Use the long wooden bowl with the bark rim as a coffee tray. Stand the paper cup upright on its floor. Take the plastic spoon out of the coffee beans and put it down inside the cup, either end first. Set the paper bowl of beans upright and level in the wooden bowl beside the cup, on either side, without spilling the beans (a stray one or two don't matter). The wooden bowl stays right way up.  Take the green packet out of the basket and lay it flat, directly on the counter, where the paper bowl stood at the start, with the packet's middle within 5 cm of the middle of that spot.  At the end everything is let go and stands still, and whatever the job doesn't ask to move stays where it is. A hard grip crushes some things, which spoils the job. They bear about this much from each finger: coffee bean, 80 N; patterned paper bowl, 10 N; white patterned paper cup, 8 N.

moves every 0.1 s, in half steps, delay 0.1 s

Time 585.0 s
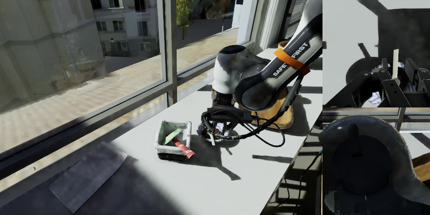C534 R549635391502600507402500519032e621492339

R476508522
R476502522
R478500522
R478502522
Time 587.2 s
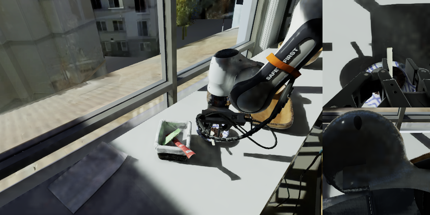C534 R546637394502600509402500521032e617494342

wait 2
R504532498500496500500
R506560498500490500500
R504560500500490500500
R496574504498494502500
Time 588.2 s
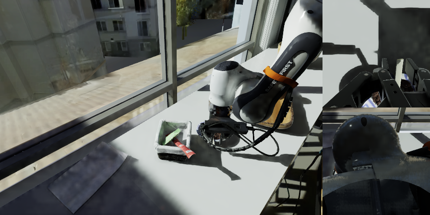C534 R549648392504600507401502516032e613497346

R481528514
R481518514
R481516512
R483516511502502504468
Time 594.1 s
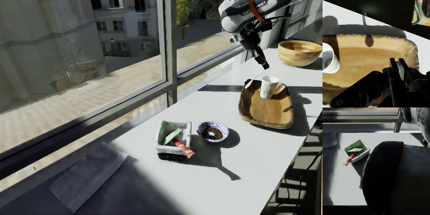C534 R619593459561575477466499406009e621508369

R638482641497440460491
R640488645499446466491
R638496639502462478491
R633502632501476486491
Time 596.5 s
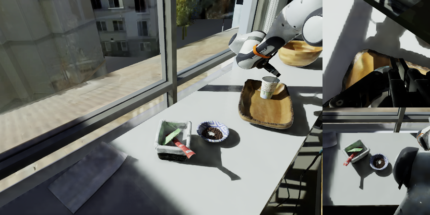C534 R657622494581559497500495400009e624532389

R494504523510496495491
R494504523510496495491
R495504518508496495491
R497504514506498498491
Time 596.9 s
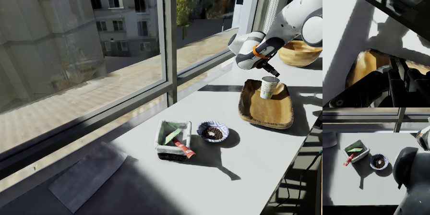C534 R656622495581559499501498400009e624532389

R501502508
R502502506
R502502502
hold
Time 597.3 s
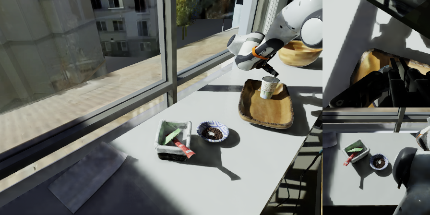C534 R656622497581558501501500400009e623533389

hold
hold
R500502498500500500517
R500502498500500500517
R500502498500500500517
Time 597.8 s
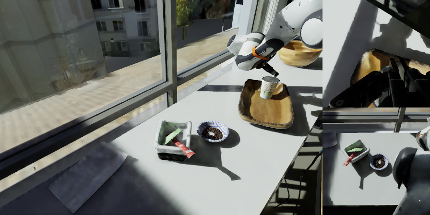C534 R656622497581558501501500400014e623533389

R502498498500500500508
R502494498
R502492498
R496482496
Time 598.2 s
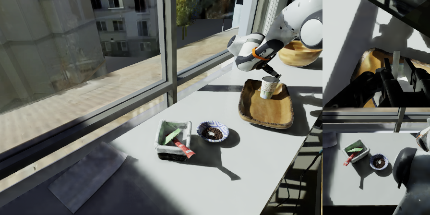C534 R656623497581558501501500400026e623534389

R488474497
R478450496
R469428492
R464428475
R460436457
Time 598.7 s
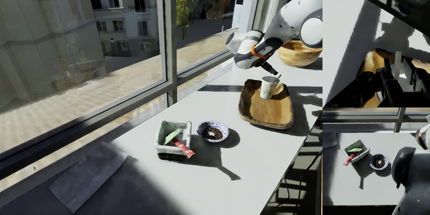C534 R653618499581558503502503400026e622532388

R444460424496496506500
R429478395497494512500
R406492361504488522500
R391498340508482529500
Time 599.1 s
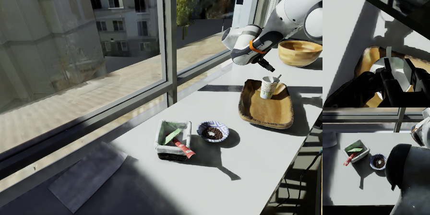C534 R644613493580559506505504400026e620524383

R385502325515478537500
R387502315517476541500
R390504310521474542500
R394504312524474544500
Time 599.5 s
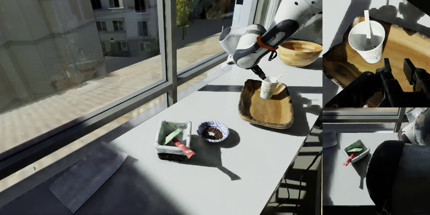C534 R624616475568571519513514402026e621508368

R397508316528474546500
R397510320530476546500
R397512324532478546500
R398512328532480546500
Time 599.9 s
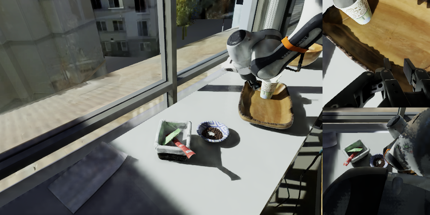C534 R605619453546580538521532407026e627495351

R396514334534482545500
R397516340534484545500
R397520346534488543500
R396522354531492542500
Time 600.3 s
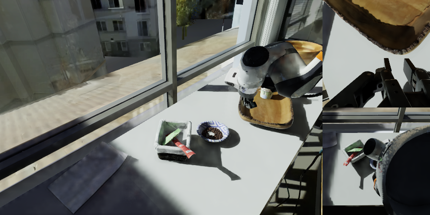C534 R586624430522580555519552417026e630490339

R393526362531494540500
R389530371531496538500
R392538384529498532500
R395550396528500528500
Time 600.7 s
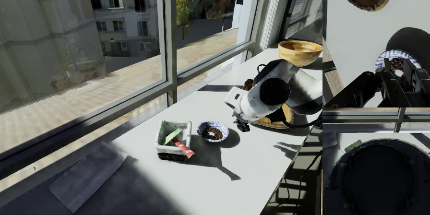C534 R569630407503574567510566426026e627489335

R410564425519500516500
R424574450513500509500
R442564483508502503500
R458554503506502502500
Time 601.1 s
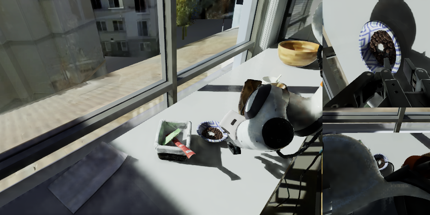C534 R557639392496569572504572431026e617493337

R473534514
R481514516506500500500
R485500515506500500500
R489492515508498499500
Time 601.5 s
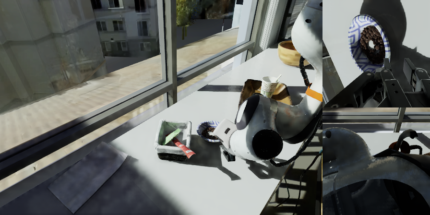C534 R554646392497569572503572431026e610497342

R491490513508498499500
R493490513508498499500
R493492509
R494496504
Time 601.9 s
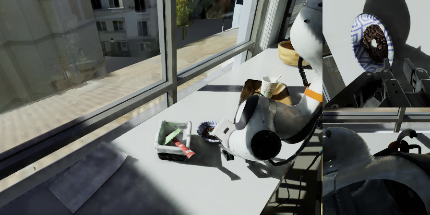C534 R553645393497568573504574432026e610497342

hold
hold
hold
hold
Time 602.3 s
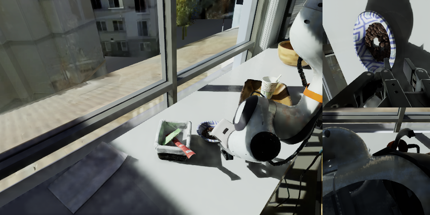C534 R552645393496567574504575433026e609497342

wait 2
R501514514
R502528528
R503542538
R504552544
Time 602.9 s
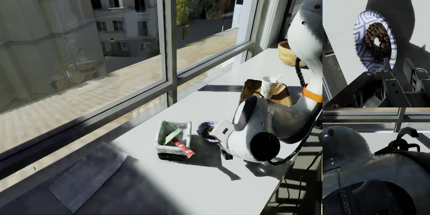C534 R552646395496566575504575434026e609499344

R502560552
R499564558
R498552552
R497542540
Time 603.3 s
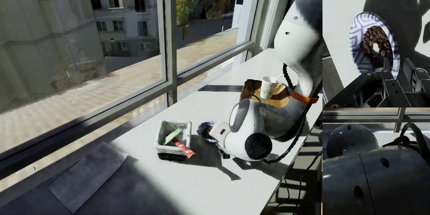C534 R553653403496566575504575434026e605503350

R496530530
R496522524
R497516518
R501512514
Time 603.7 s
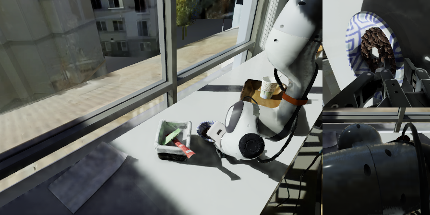C534 R552658407496566575504575434026e602507354

R503508510
R504508506
R506508504
R506508502
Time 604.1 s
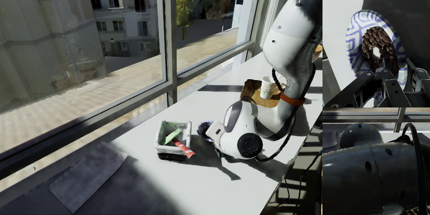C534 R552658409496566575504575434026e602508355

R508508501496502500486
R508508501496502500486
R506506502496500500488
R502504500
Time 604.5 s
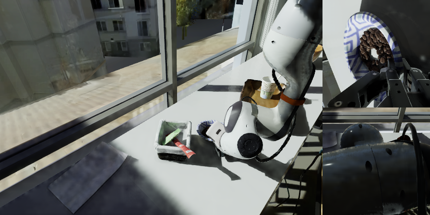C534 R553659409497566575503575434013e602508355

hold
R500498496
R498486496
R496472496
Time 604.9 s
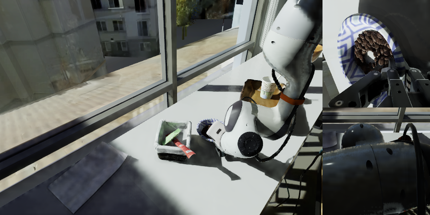C534 R553659409496567574503574433012e602508356

R498448496
R500426498498500498500
R504398498496500496500
R512378497496500496500
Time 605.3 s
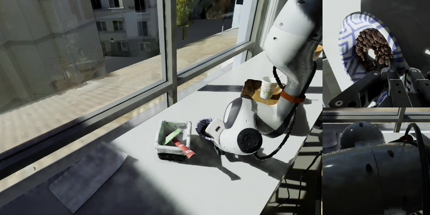C534 R550656409495568573502573432012e604506354

R520366496496500496500
R523362492496500496500
R527396490
R527430488
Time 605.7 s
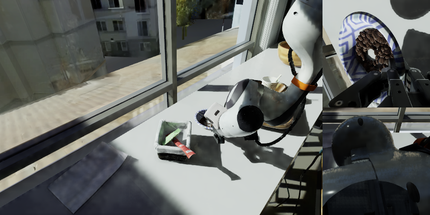C534 R549641410495571570502571429012e612498347

R527464488500500494500
R525484488500502494500
R521490490500502494500
R519488492500502494500
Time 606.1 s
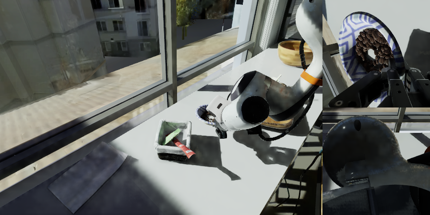C534 R550636409495571570502571429012e616495343

R516486495
R510484497
R506488500
R502494500
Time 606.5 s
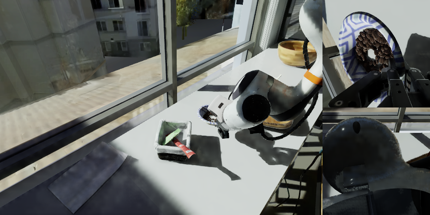C534 R552635409496571570503570429012e617494342

hold
hold
hold
hold
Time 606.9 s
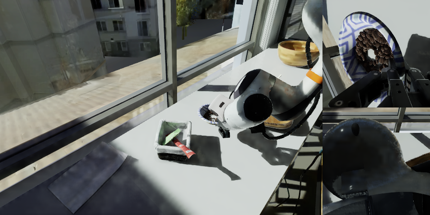C534 R552634408496571570503570429012e618493341

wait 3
R498504502
R498504502
R498504500
R506496505
R513490511
R538470529500510500500
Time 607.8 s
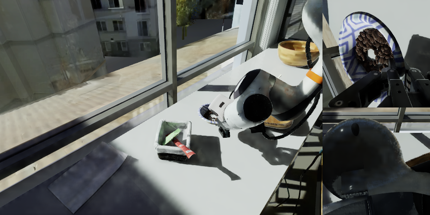C534 R553634409497571571503571429012e618493341

R562450545500516500500
R594434565498528500500
R616424575498536502500
R633430580498544502500
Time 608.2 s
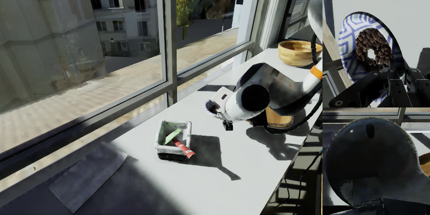C534 R561629417506571570496570429012e622492341

R639440579498550504500
R641458579498554504500
R641470581498556502500
R637490585498556502500
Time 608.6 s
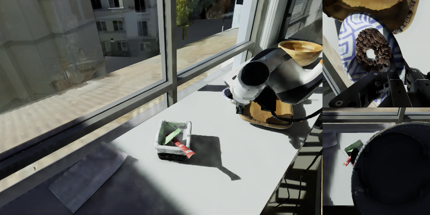C534 R583622430524572565476569432012e628490339

R632502592498556502500
R624528596500552502500
R618552599498550502500
R606582596498540502500
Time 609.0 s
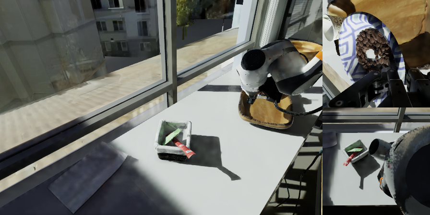C534 R604622442541573555457569441012e630491344

R596604595500532502500
R575622582502520502500
R554632576504508504500
R531616562
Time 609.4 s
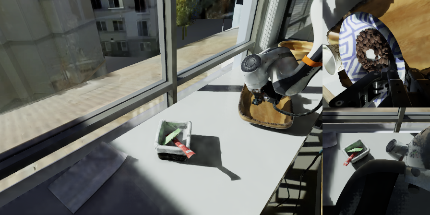C534 R621635452551573546448568448012e627498357

R514594551504498504500
R501564540504496504500
R495542533504496504500
R492528529504496506500
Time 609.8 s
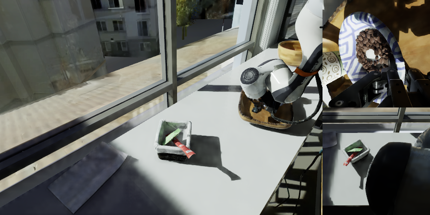C534 R625649456552573544448568449012e624506368

R496524524504496506500
R498522522504496506500
R498524520504496504500
R497518518504496504500
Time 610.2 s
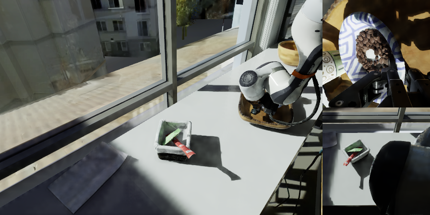C534 R625652458552573545448568449012e623508370

R495514518504496504500
R495508518504496506500
R495506516504496506500
R495504516504496506500
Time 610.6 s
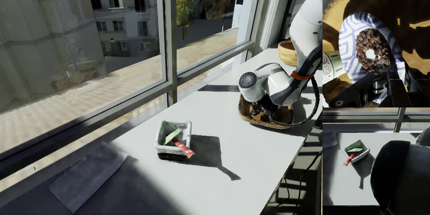C534 R625653458552573545448568449012e622509371

R497504516504496504500
R499504512
R499504508
R496504504
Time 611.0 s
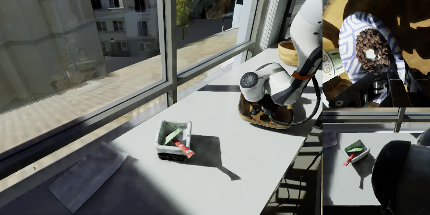C534 R625653460550573546447568449012e622510372

R496502502
hold
hold
hold
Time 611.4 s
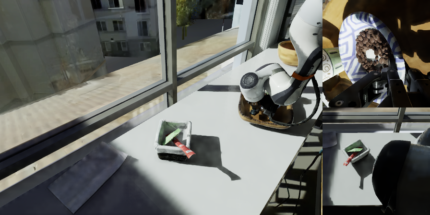C534 R625654460549573547447568449012e622510372

hold
hold
hold
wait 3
R502498498500500500511
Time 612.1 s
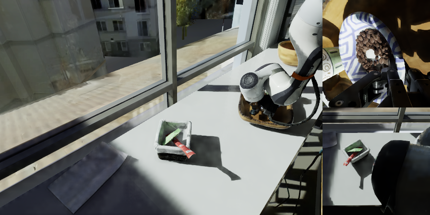C534 R625654460549573547447568449012e622510372

R502498498500500500511
R502498498500500500509
hold
R495490490
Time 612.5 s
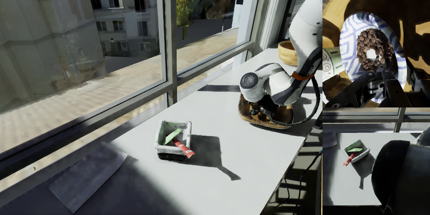C534 R625654460549573547447568449023e622510372

R489482487
R478466476
R471450466
R475426464495502506500
R483406463487502511500
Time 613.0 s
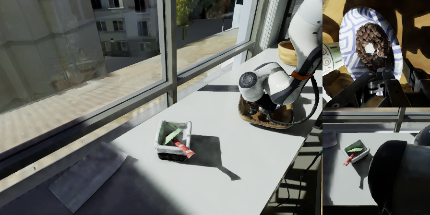C534 R621652459548573548447568449023e622508370

R485392461483500511517
R483388459483498513517
R451400442487482511515
R422414426491466511506
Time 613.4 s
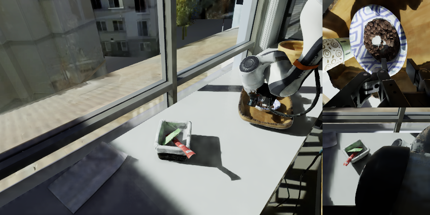C534 R617638457544578544444563446037e626501362

R392432406495448510500
R377442398497436508500
R375448398497426508500
R380454401499422508500
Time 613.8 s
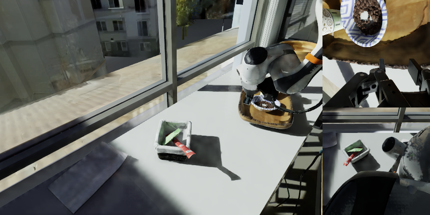C534 R599630447527581552455558432040e629494351

R386458409499422508500
R391462415499422508500
R391466419496422506500
R391468423496420506500
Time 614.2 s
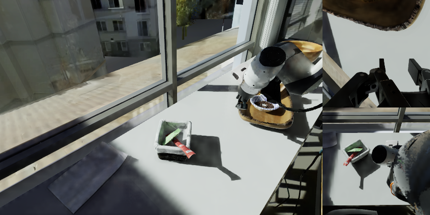C534 R580626434500582557482556419040e631491344

R388470425496420506500
R386472429496420506500
R378474434496422506500
R370478436496422506500
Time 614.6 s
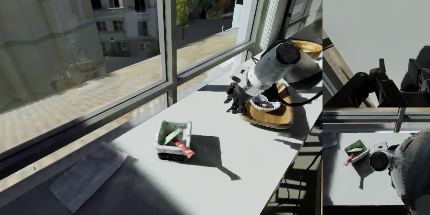C534 R563622421474584548513553416040e631490343

R358488435495422506500
R348496432493422507500
R340504431491428507500
R336508429491430507500
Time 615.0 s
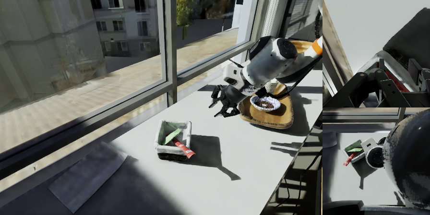C534 R544619409456584533543551426040e627493346

R349514440492448505500
R363518449494462502500
R397520466498478502500
R424518480498488502500
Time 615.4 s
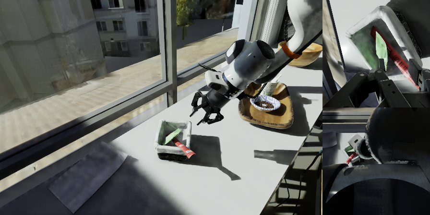C534 R524621398448584517560550437040e617498352

R457512495
R479504510
R489498513
R491494511
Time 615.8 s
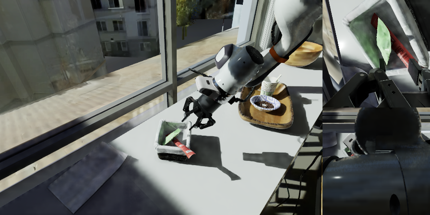C534 R517624396448584515562550439040e612501354

R491494507
R490494503
R490496503
R494498502
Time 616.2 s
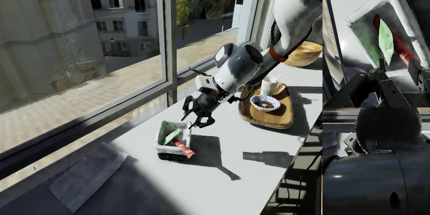C534 R517623397447584515562550439040e612501354

hold
hold
hold
hold
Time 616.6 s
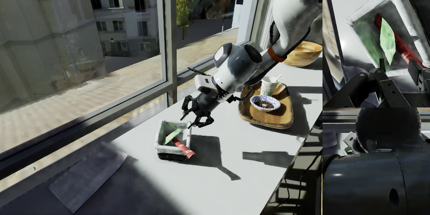C534 R516623397447583515562550439040e611502354

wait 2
R484524505
R469548511500502500500
R461560513
R451570516
R447574518
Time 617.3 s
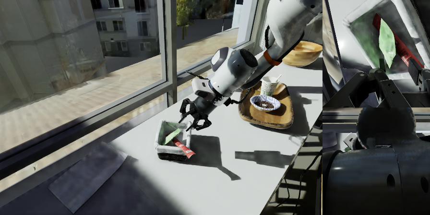C534 R514628397447584514562549439040e609505357

R455560520
R463546519
R477526518502502502460
R485510515504502502460
